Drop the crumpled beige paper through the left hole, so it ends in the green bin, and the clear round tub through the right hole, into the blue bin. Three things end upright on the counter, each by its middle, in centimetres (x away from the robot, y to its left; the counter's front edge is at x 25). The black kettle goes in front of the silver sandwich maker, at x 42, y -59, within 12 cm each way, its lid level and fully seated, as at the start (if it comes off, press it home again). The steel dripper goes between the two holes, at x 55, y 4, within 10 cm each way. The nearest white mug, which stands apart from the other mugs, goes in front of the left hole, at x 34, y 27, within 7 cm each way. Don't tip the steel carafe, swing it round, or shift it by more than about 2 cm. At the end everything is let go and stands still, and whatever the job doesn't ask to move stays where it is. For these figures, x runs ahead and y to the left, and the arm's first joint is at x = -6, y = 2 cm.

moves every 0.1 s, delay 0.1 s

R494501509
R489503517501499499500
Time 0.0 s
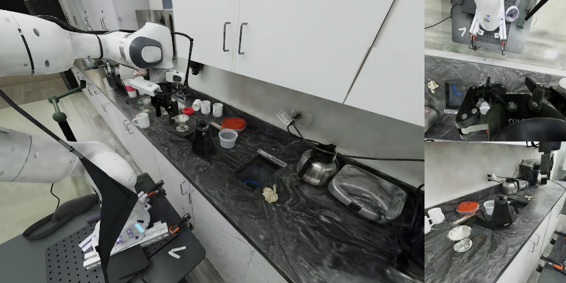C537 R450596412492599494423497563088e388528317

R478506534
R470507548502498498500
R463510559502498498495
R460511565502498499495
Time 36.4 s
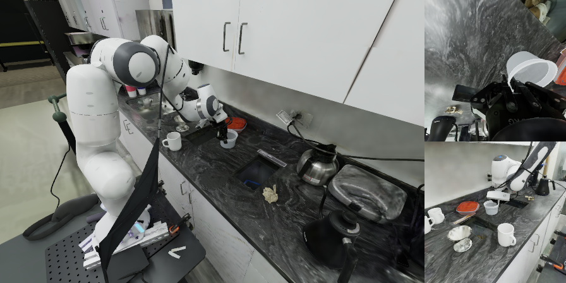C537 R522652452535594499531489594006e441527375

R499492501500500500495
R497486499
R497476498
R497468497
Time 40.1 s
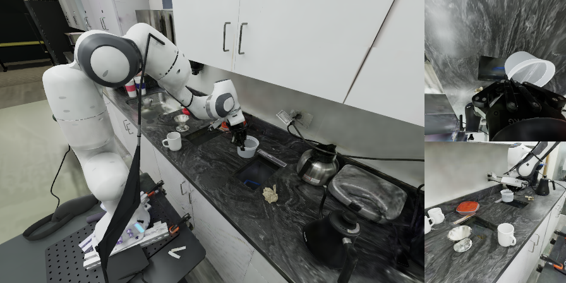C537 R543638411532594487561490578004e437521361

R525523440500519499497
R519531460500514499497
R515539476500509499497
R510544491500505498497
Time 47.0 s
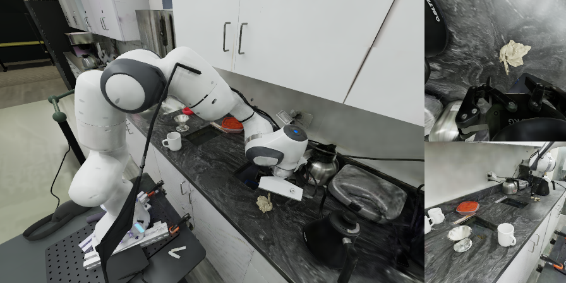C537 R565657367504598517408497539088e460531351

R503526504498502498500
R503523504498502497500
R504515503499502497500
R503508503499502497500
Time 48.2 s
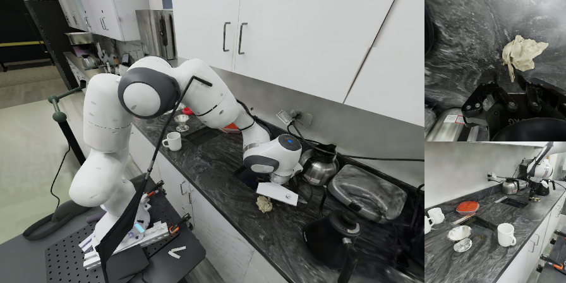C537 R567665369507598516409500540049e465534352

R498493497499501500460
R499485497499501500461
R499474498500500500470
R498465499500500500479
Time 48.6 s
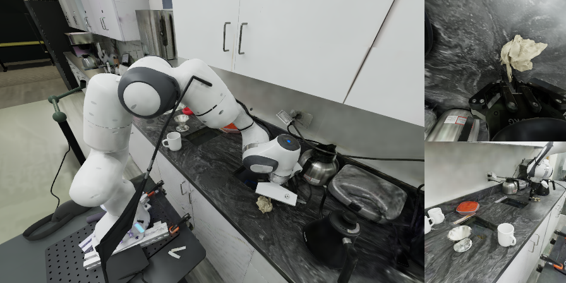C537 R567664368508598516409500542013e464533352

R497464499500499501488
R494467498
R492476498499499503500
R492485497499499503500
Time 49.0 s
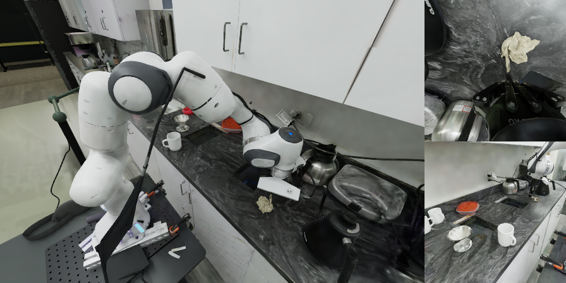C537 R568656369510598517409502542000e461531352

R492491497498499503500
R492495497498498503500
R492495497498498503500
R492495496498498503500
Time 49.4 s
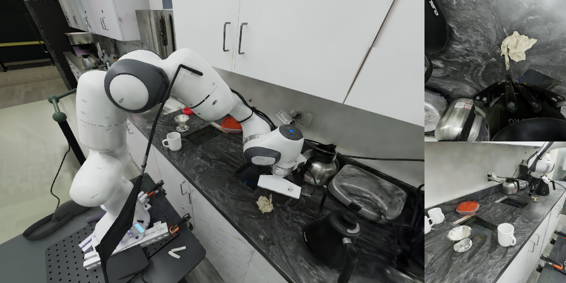C537 R568655369509598517409501542000e459530352

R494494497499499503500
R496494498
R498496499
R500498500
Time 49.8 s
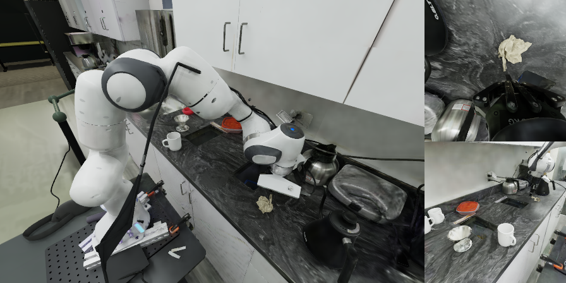C537 R566654368507598516409500541000e459530352

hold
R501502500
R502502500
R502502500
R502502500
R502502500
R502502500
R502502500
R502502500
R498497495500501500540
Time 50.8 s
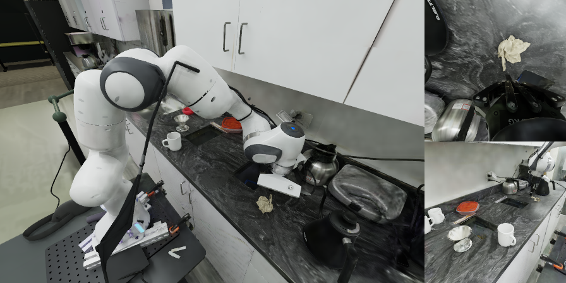C537 R566653368507599516409499541000e458530351

R495492490500502500540
R490488484500503500540
R486484480500504500540
R481482478500504500540
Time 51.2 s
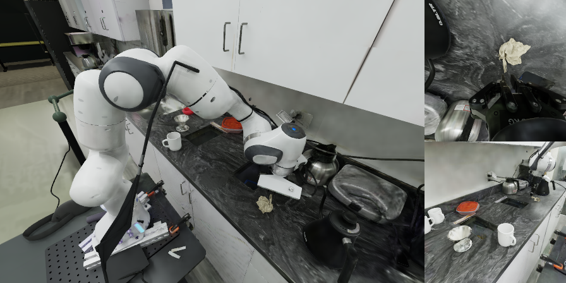C537 R566652365507599515410499543029e457529351

R477481477500505499540
R474483477500505499540
R472484477500504499540
R474487479500504500534
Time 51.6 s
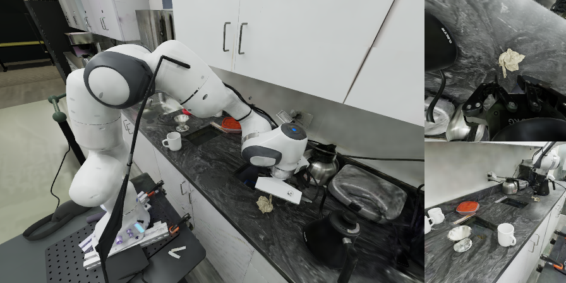C537 R562649358508599515412500548063e453527349

R475488481500503500525
R481498488500502499517
R486508495500501499508
R491517501
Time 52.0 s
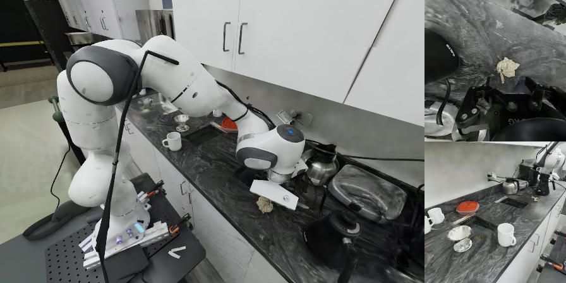C537 R558648353507599515414499550088e450525348

R496522503
R501526505
R504529507
R505531508501500497500
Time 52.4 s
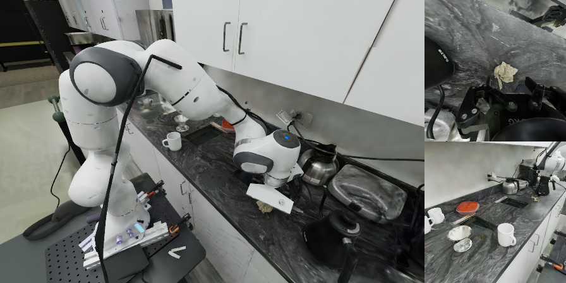C537 R556654353506599514414498550088e452526348

R506532508501500497500
R506530508501500497500
R506527507501499497500
R506518506502499496500
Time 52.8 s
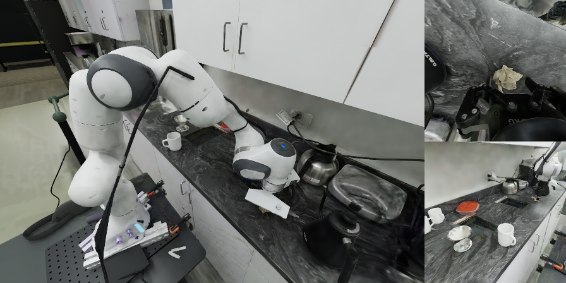C537 R556663355505599513414498551088e457529349

R507509505502499496500
R507503504502499496500
R506499504501499496500
R507499504501499496460
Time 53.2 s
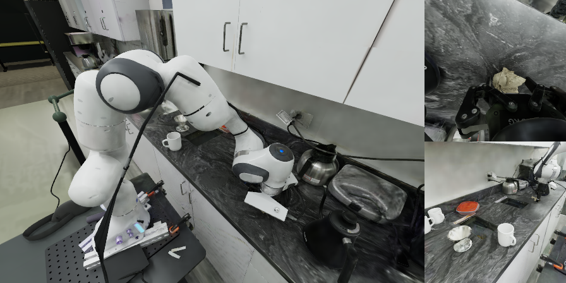C537 R556666355505599514414498551088e459530349

R506499504501499496460
R504500503501499497460
R502501502501500498460
R500502500501500499460
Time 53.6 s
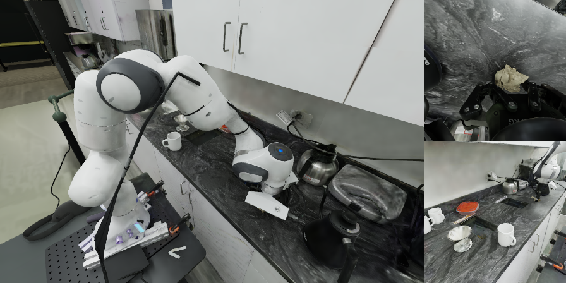C537 R558665356509599515414500550064e459530349

R498502500500500500460
R497495499500500500460
R497487499500500501460
R497477499
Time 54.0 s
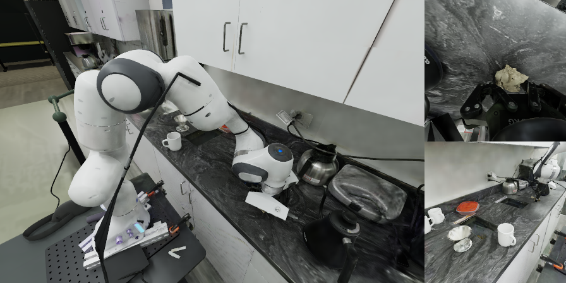C537 R558665356509598515414500550064e458530349

R497467499
R496464499
R494464499
R493473497
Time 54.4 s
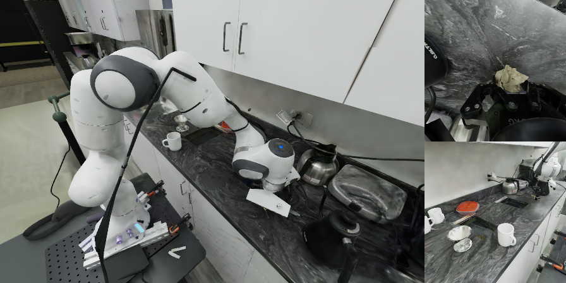C537 R559659357511598516413501550064e456528349

R493482496499501503490
R492489495498501503490
R492492495498501504490
R492493495498501504490
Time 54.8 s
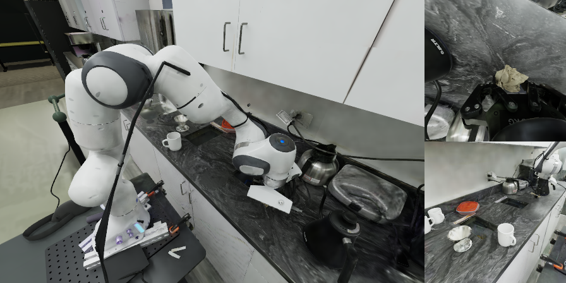C537 R560656357511598517413502550064e454527349

R492493495498501504490
R494492497
R497493499
R499495501
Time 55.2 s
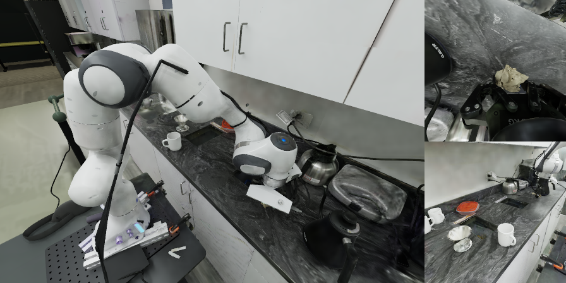C537 R557655356508599515414500550064e453526349

R500498501
hold
R501502500
R501502500
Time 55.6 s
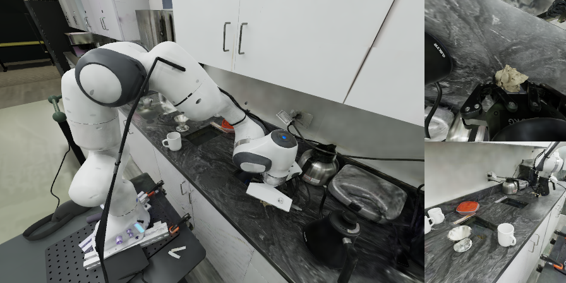C537 R557654356508599515414500550064e451526349

R501502500
R501502500
R501502500
R501502500
R501502500
R501502500
R492501505
R484499511
R468496522
R454491530
R442485539
R436481545500501497490
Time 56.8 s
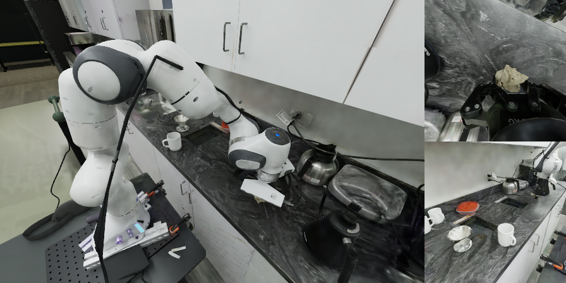C537 R549655364505599515413497550064e447524350

R436480549500501496490
R437480551500501495490
R441482553500501495490
R444483554500501495490
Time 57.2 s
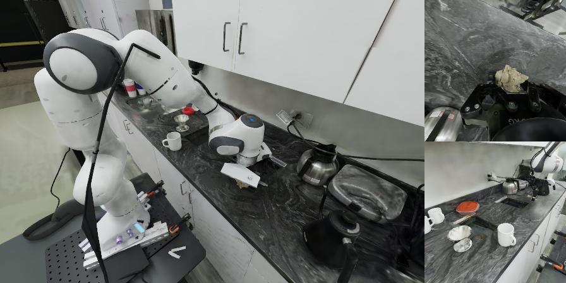C537 R531651381504599515413496550064e434520351

R449485555500501495490
R453486556500501495490
R457488557500501496490
R460489558500501496490
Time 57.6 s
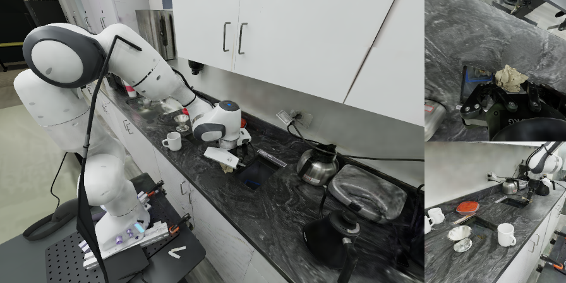C537 R517648400505599515413497549064e424518352

R464491560500501496490
R467492561500501496490
R469494563501501496490
R473495565501502496490
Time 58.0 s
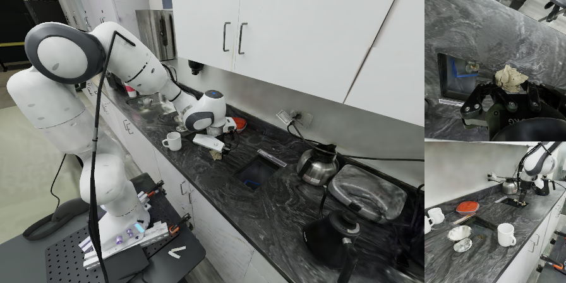C537 R505646419505599514413498549064e420518354

R477496569501501496490
R480499572501501497490
R482504575
R484507577
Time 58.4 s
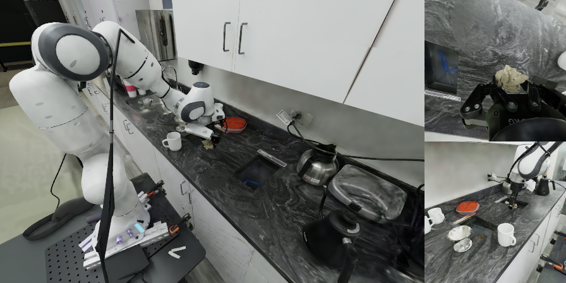C537 R496644438508599513413501549064e421518358

R485512579
R486514581503501500490
R487518583503501501490
R488521584503501501490
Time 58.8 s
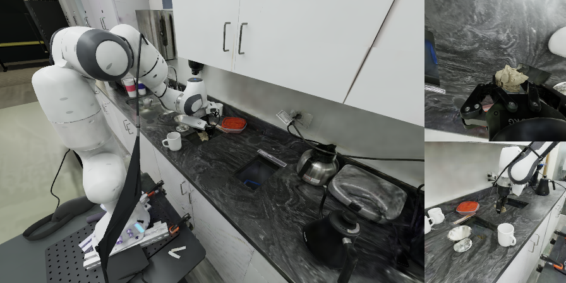C537 R489647459510599512413502550064e430521366

R489526582503501501490
R490529579503501502490
R493533566502501502490
R497534553
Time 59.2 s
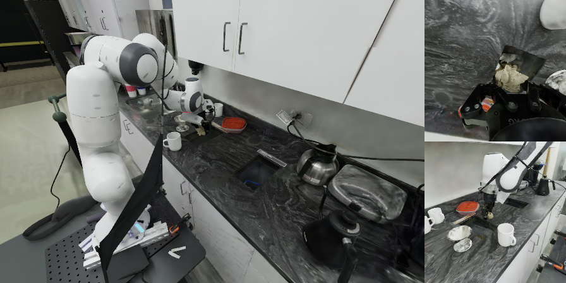C537 R485653480509599514413501550064e440528377

R501533535
R503530522
R504520513
R504510510
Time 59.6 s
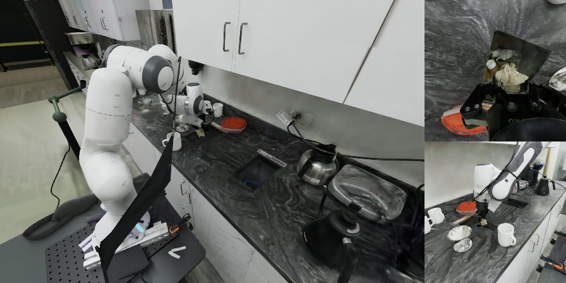C537 R484663486508599512413501550064e446534385

R503502509503500499525
R501498508503500499525
R500498508503500499525
R500499507503500500518
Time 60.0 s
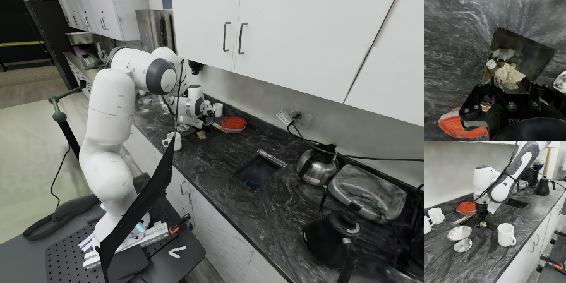C537 R485664487508599513413501550079e447535386

R500499505503500500510
R500500503
hold
R499502499
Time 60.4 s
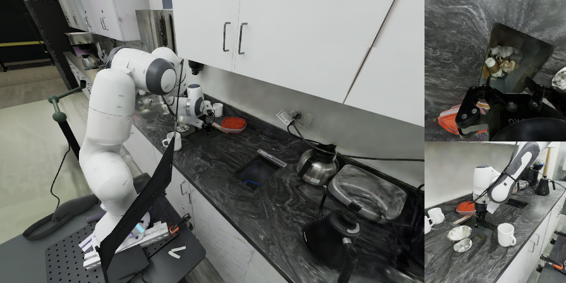C537 R485663489509598515413500550088e447535386

R499502498
R499501498
hold
hold
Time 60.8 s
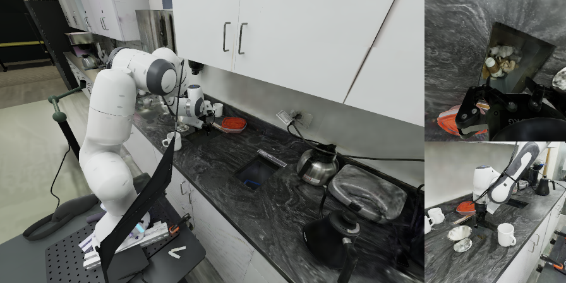C537 R485664489509598515414500550088e447535386

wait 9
R499498500
R499489500
R499481500
R495469499500502504500
R491461497501504508500
R479453497502507516460
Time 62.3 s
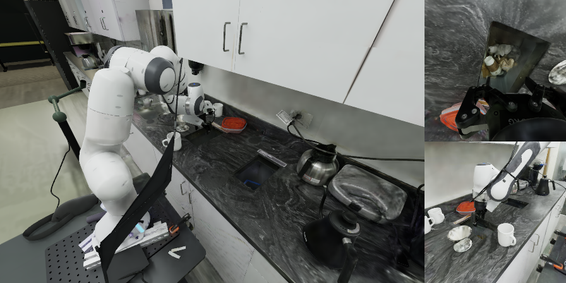C537 R484658490506598518415495553088e446533384

R469448499503509521460
R457452505505510525460
R450457511507511526464
R449467515508510524473
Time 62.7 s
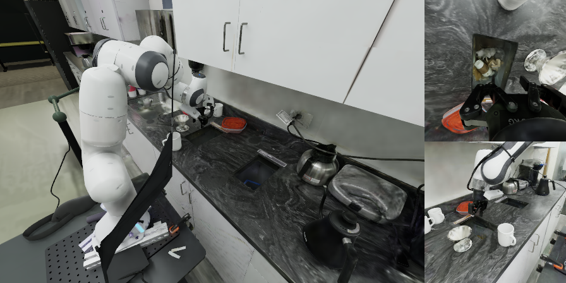C537 R474644493486596526427472562058e443529378

R452475516508509522483
R463483512506506517491
R472486509505504513500
R484490505503502508500
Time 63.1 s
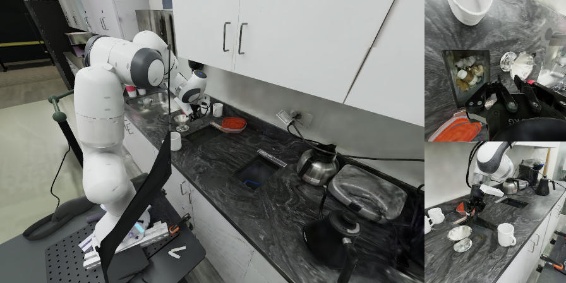C537 R461638498471589536440454565040e441527376

R492493502501500505500
R496494500
R497495499
R497495500
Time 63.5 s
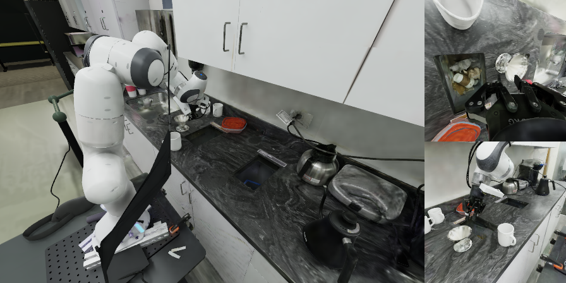C537 R460637498469587537443451566040e441527376

R497495500
R497495499
R498496500
R499496501
R500497502
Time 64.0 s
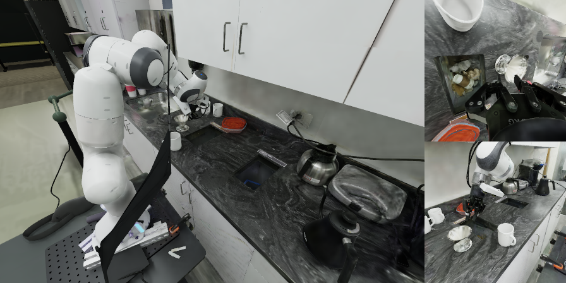C537 R459636498467587536442451565040e441527375

R501498502
hold
hold
hold
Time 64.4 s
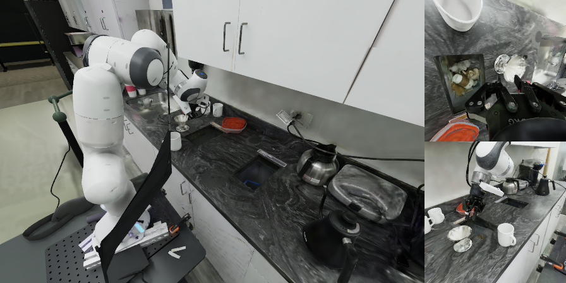C537 R459636498467587536442451565040e441527376

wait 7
R496508503
R492515506
R489523509
R488529513
R489531515
R492531516
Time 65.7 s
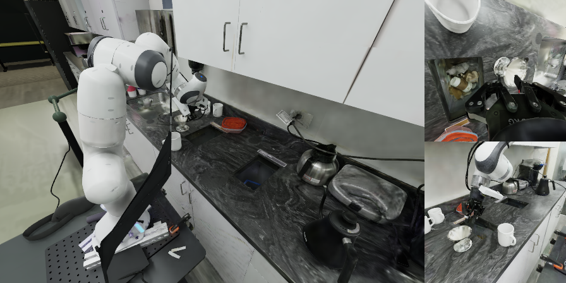C537 R455641500464586536443450565040e444529378

R495528514501501497500
R497525513501501496500
R500517511500501496500
R502511509500501496500
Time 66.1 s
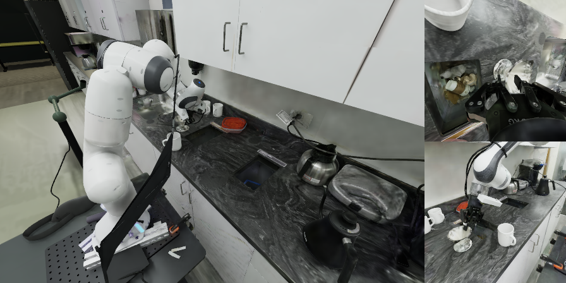C537 R453648502464586536443449564040e446532381

R504506508500502497500
R505503507500502497500
R504503506500502497460
R503504506500502497460
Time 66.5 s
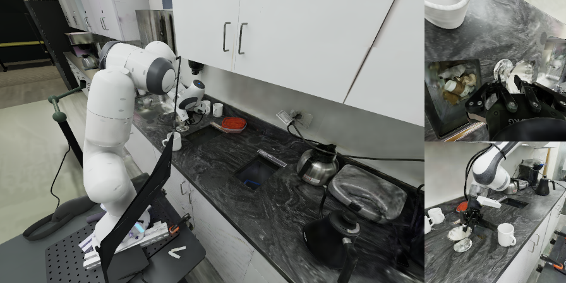C537 R453648502464586536442449564037e447533382

R502504505500502497464
R501504503500501498473
R501502502500501499482
R501501500500501500491
